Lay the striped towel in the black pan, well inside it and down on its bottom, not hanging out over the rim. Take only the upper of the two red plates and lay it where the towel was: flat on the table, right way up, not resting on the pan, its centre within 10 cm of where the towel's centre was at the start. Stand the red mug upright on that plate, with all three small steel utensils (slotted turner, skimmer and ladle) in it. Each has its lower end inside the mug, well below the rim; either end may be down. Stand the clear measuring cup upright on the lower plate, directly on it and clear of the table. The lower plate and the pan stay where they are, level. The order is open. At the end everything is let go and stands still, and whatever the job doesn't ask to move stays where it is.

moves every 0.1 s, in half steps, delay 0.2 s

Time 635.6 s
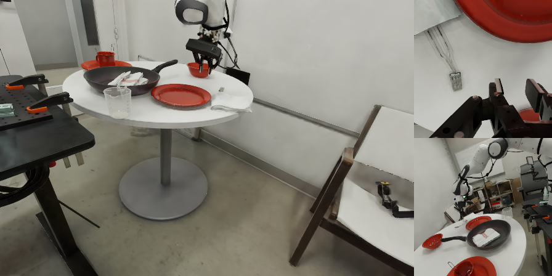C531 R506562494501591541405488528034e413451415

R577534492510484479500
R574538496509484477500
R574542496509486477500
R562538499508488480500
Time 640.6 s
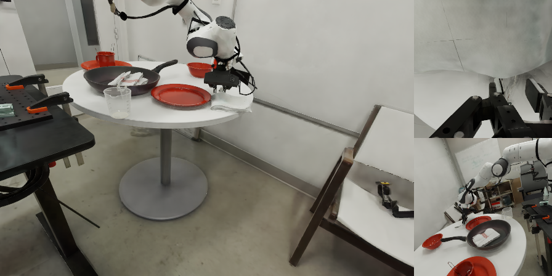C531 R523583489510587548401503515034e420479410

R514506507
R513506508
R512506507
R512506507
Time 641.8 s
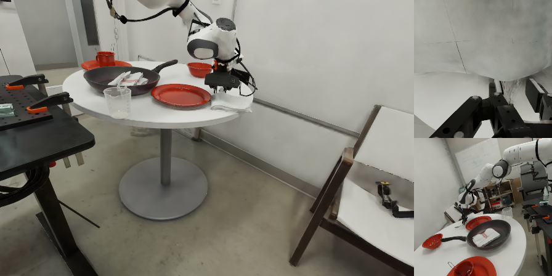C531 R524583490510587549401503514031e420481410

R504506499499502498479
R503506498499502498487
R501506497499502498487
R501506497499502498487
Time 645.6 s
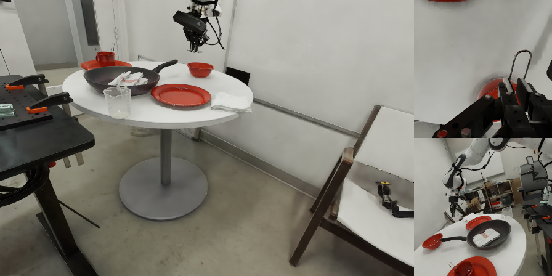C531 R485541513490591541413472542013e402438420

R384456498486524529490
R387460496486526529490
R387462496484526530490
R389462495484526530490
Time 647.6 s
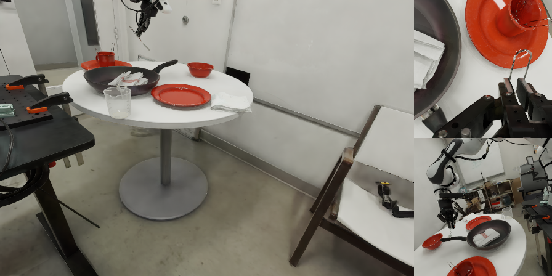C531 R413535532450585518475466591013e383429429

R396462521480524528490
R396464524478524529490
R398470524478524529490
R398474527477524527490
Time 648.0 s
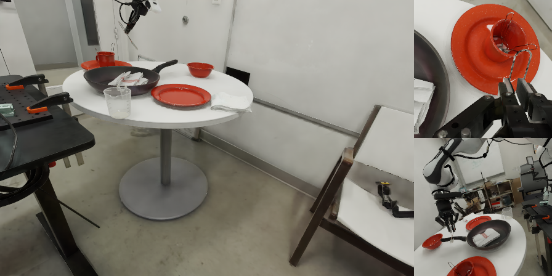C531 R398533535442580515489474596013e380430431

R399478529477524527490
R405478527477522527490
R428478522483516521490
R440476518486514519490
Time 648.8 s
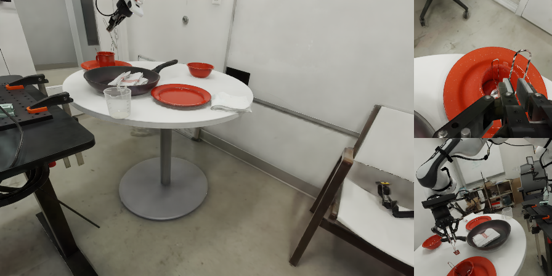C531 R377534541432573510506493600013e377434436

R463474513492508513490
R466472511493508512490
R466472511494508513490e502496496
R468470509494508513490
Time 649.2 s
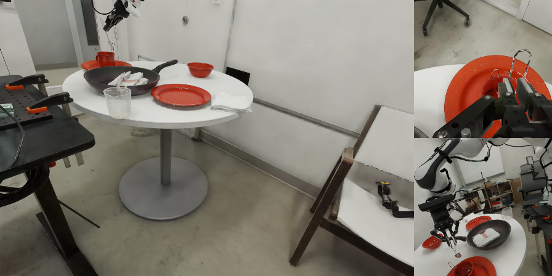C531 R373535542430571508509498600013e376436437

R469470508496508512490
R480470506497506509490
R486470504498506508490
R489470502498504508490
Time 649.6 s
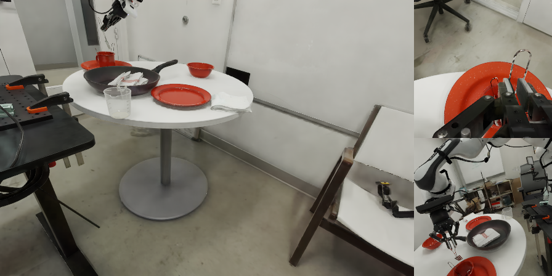C531 R369535543428569508511500599013e376437437

R491470501500504507490
R491470501500504507490
R490470499500504507490
R490472499500504507490
R493478497
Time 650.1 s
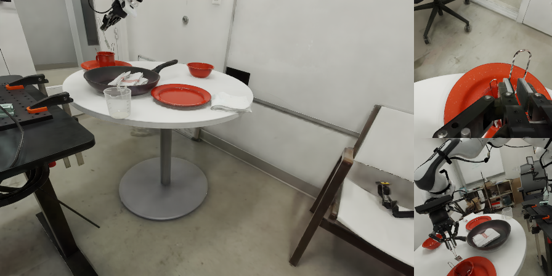C531 R369534544428569508512501599013e376437437

R495484496
R497490495
R496496493
R497500492
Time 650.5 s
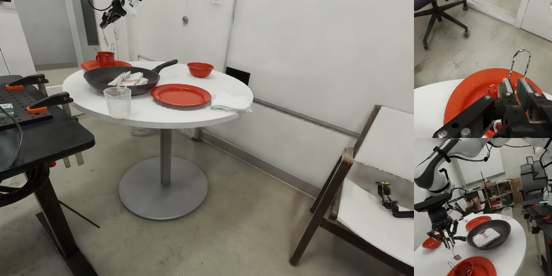C531 R369531545426567509513501599013e376436437

R497504492
R498504494
R499502496
hold
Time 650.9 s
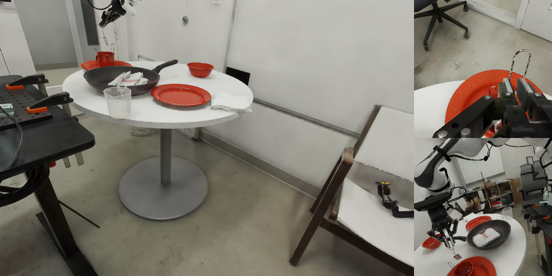C531 R368531544426567509513502599013e376436437

hold
hold
R502502503
R502504503
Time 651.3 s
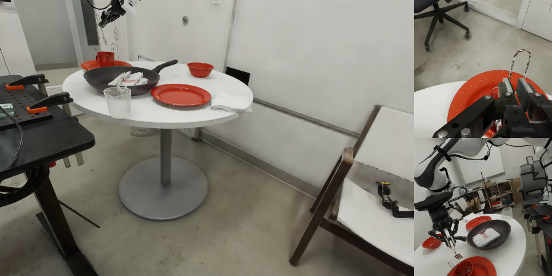C531 R368531543426567509513502599013e376435436

R502504503
R502504503
R502504503
hold
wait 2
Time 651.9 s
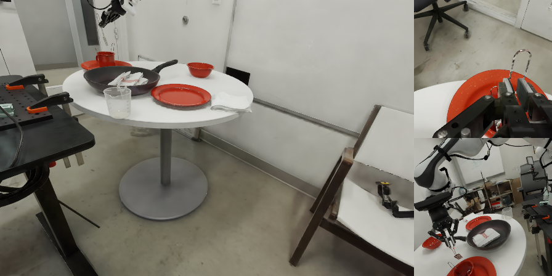C531 R368531544426567509514502599013e376435436

hold
R499532506
R498560508
R498564511
R499574513
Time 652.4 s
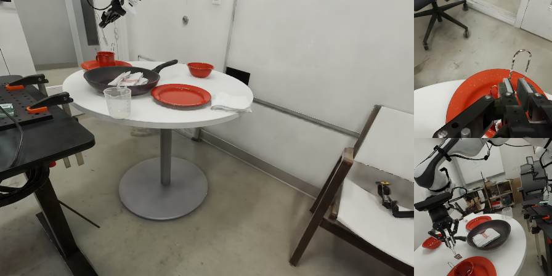C531 R368533544427567509514501599013e376436437

R500570514
R502562518
R503542522
R502534521
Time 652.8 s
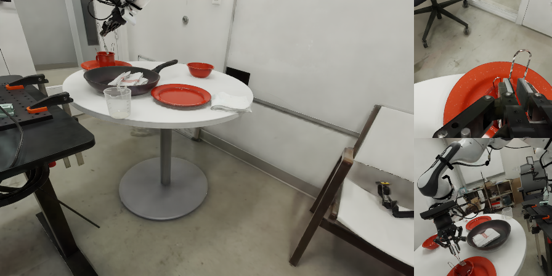C531 R368543543426567509514502599013e377440439

R500530522
R498528518
R499528517
R498528516
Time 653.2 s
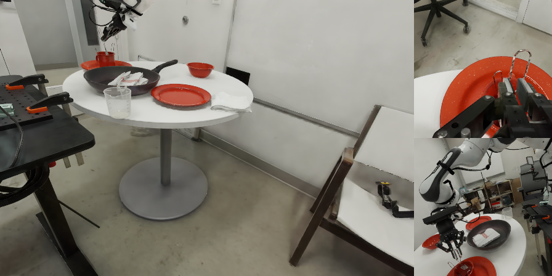C531 R368548543426567509514502599013e377443440

R499526517
R499526517
R499520517
R498514516
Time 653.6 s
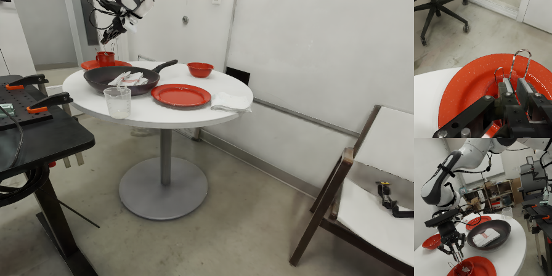C531 R368551543426567509514502599013e378445441

R496508515
R496506515
R497506514
R499506513
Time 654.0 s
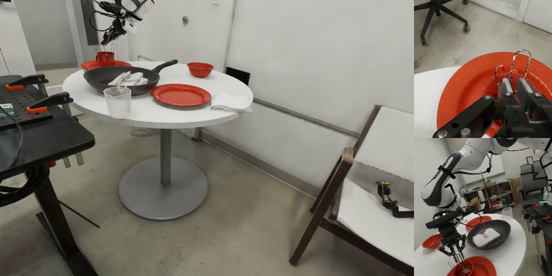C531 R368552543426567509514502599013e378445441

R499506513
R499506513
R499504510
R500504507
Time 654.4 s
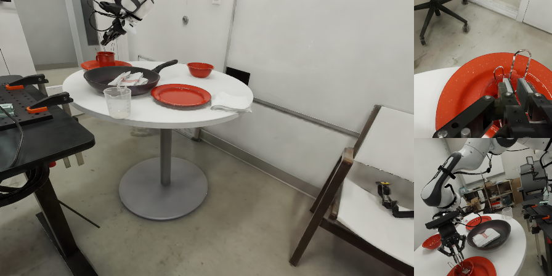C531 R367552544426567509513501599013e378446441

hold
hold
hold
R501496497
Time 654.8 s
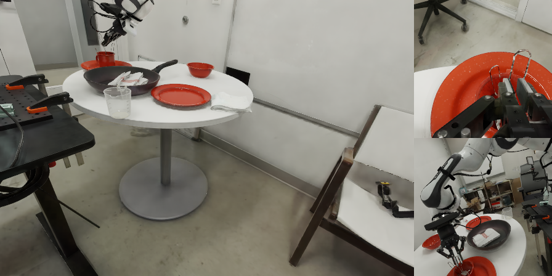C531 R367553545427567510513500599013e378448442

R499496496
R499496496
R499496496
R499496496
R499496496
R499496496
R501498497
hold
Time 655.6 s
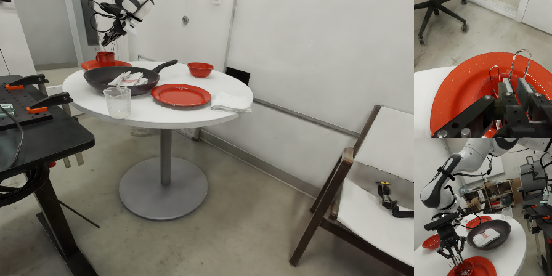C531 R367553545426567509513501599013e378448442

hold
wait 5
R501498497500500500529
R501498497500500500529
R499498498500500500528
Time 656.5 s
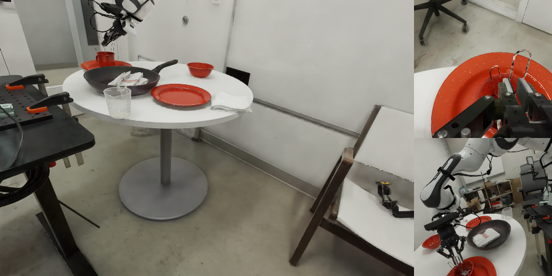C531 R367553545426567509513501599014e378448442

R499498498500500500519
R499500498500500500510
hold
hold
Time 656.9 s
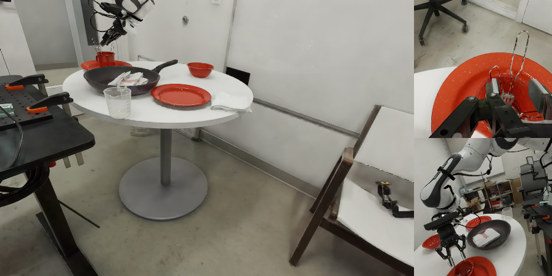C531 R367552545426567509513501599042e378448442

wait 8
R515476497
R529452497
R536412493
R538380492
R542398465491504494500
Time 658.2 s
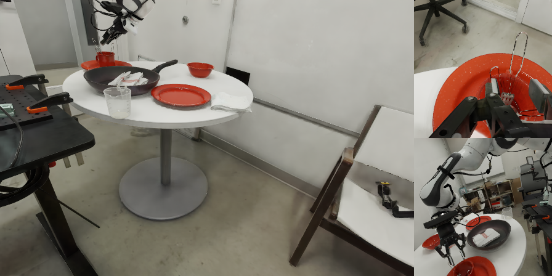C531 R370548545426566510514501599042e378445440

R543430438485508488500
R541466417481512486500
R539494404479514487500
R540508401478516486500
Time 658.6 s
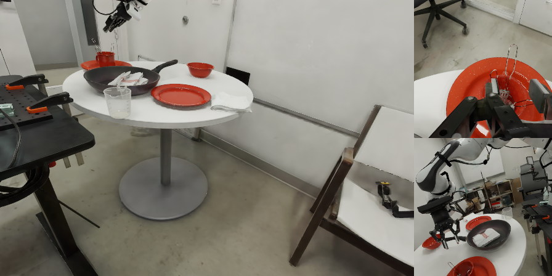C531 R376534540428568510517504598042e379436436

R543516402479518483500
R532514428486514486500
R531512431487514484500
R534514429486514483500
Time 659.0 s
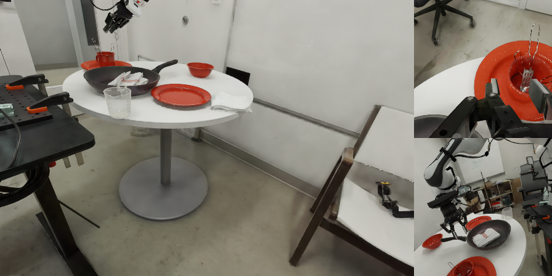C531 R383535526431572508525514596042e378427430

R541516420482516481500
R531512438486514483500
R533510437488514482500
R537510432488516482500
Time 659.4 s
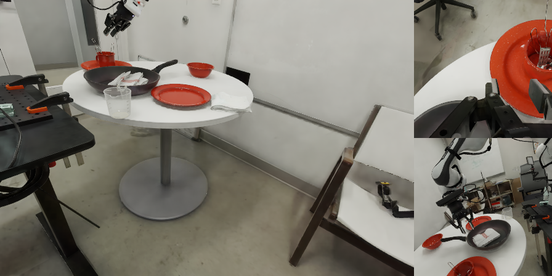C531 R388537516435576507533520592042e376421426

R542512422485518481500
R534508439489514483500
R536508438489514483500
R539508436488514482500
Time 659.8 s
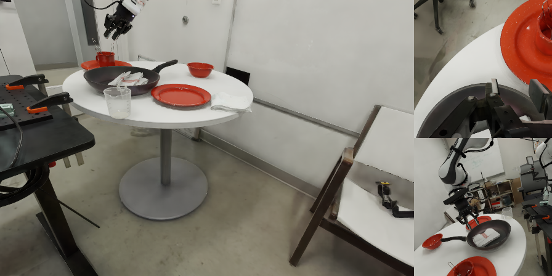C531 R393539505439579506541525588042e375416422

R544512425487518480500
R534508443489514483500
R537506440489514483500
R540506437488516482500
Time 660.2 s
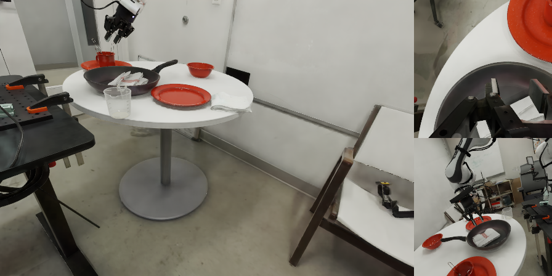C531 R398541495444583506550528582042e374412418

R546510428487518480500
R537506447491512482500
R539504443492514484500
R541506439491516482500
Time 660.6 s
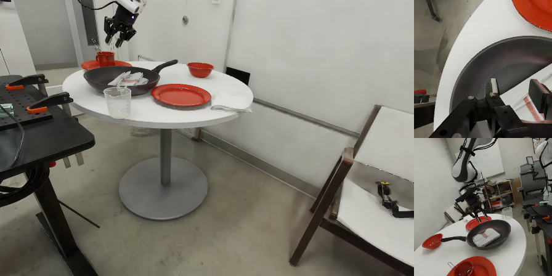C531 R403543484449586504558531576042e373409414

R549508429489518481500
R538504446493514483500
R540502445492514481500
R543502442492516481500
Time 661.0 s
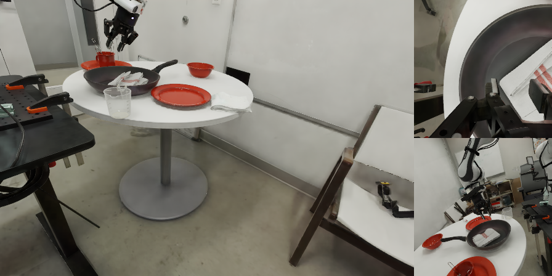C531 R408545474454589504566531568042e372406410

R548504432489518481500
R541502449492514484500
R541502446493514483500
R546502443492516481500
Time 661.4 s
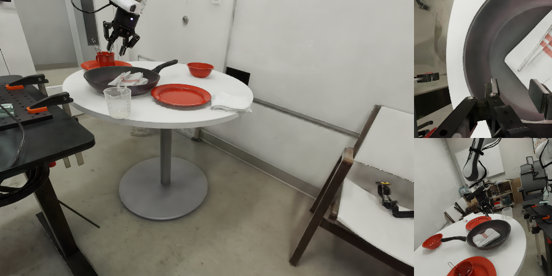C531 R413546464459591503573531560042e372404407

R553504431491518479500
R543500450493514483500
R544500447495514482500
R547500445495516482500
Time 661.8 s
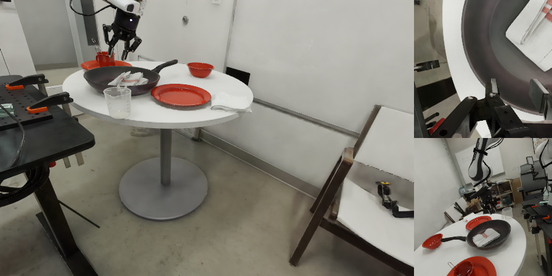C531 R418548453464593502580530552042e372403403

R554502433494518480500
R546500450494514484500
R547500447495514482500
R552500444495516482500
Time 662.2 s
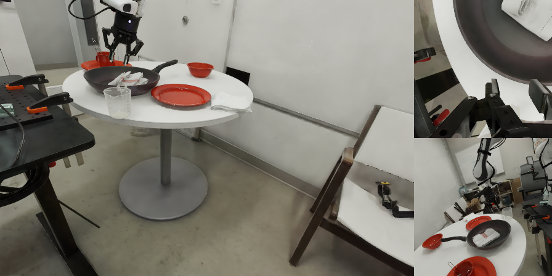C531 R423550443470595501586527543042e372401400

R558502432494520480500
R550498450496514483500
R551498447496516483500
R556498443497516481500
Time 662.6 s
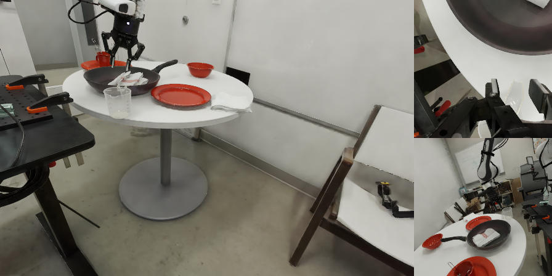C531 R428552433475597500591523534042e373400398

R559500437496518479500
R552496448498514482500
R548496456499512484500
R546494465500510486500
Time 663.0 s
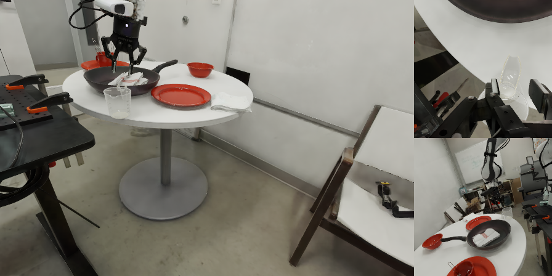C531 R433553423481598499595519524042e373400396

R545494470498510487500
R543492474498508487500
R540492478498506487500
R539492483498504487500
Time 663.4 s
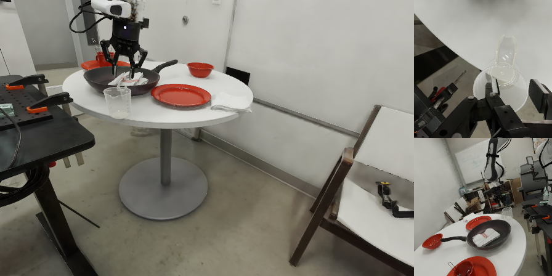C531 R436554417484599499597516517042e374400395

R536492486499502488500
R537492487499502488500
R537492487499502488500
R537492487499502488500
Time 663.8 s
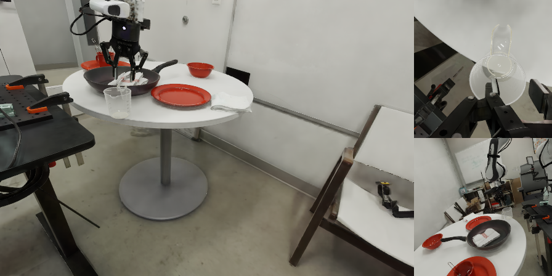C531 R438554414486599499598514514042e375400394

R535492491501500490500
R532492498499500491500
R530490502500498493500
R529490504500498493500
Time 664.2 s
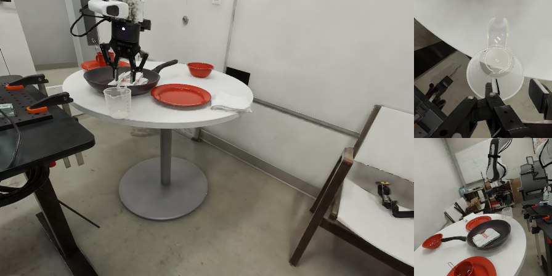C531 R439555412488599499598513512042e375400394

R529490504500496493500
R529490504500496493500
R527490504500498493500
R522492504
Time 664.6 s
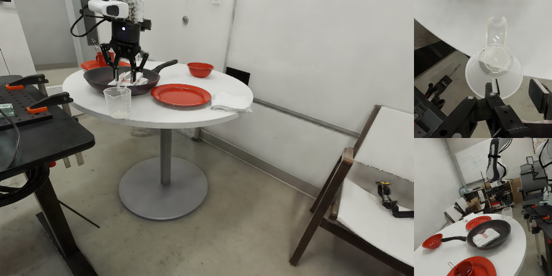C531 R440554412489599498599511513042e375400394

R515494504
R507496503
hold
hold
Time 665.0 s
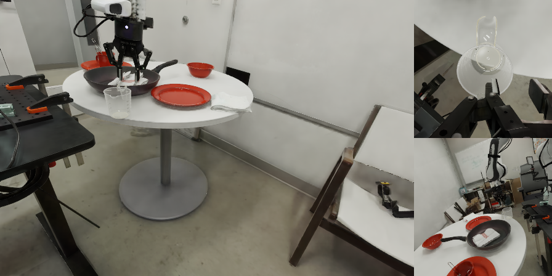C531 R442553412491600498599509513042e375400394

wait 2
R499526503
R501548502
R501550502
R506562498498500501500
R509562499
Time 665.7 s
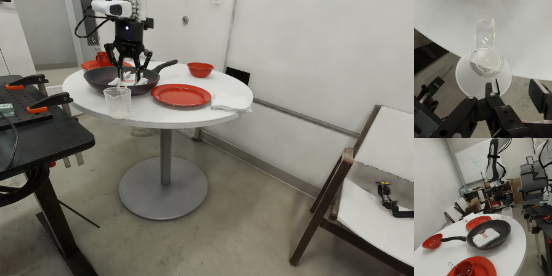C531 R442556413491600500599509512042e376401396

R513560501
R512550499
R508546502
R506540501
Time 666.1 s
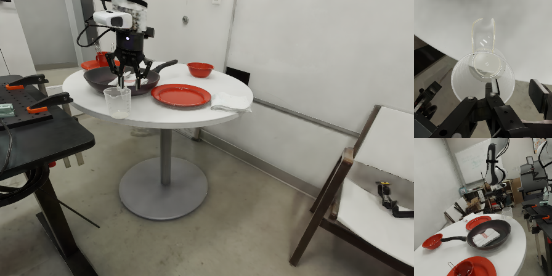C531 R442562412491600499599509511042e380404400

R502538503
R501538502
R501538502
R500534500
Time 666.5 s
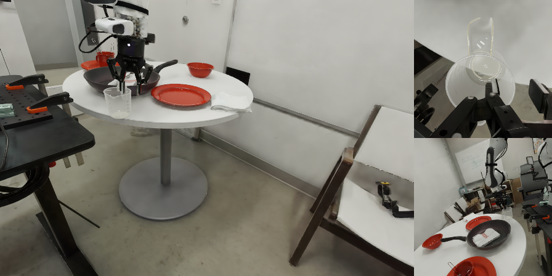C531 R442565413491600498599509511042e382406403

R500528500
R498522501
R498518501
R501516502
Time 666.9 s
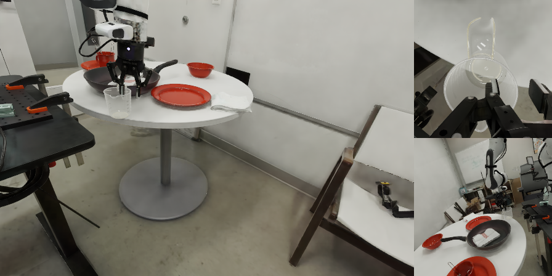C531 R442567412491600498599510511042e383408405

R500516500
R500516500
R500516500
R502516499
R502512499
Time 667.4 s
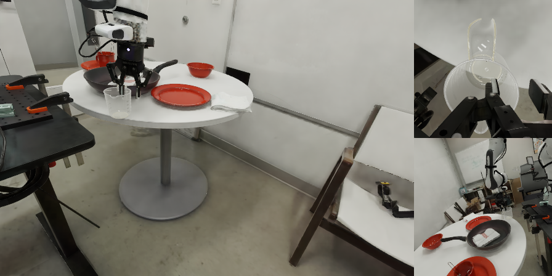C531 R441568413491600499599509511042e384408405

R503508501
hold
hold
hold
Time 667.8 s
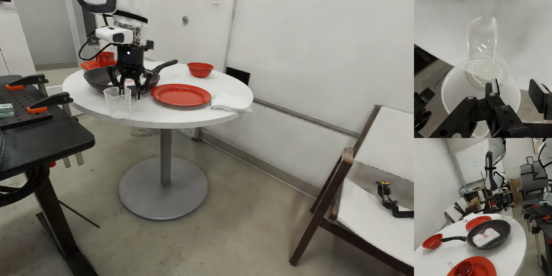C531 R442570412491600498599509512042e384409406

R500496500
hold
hold
R498496501
R498496501
R498496501
R498496501
R498496501
R498496501
R498496501
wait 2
R496498498
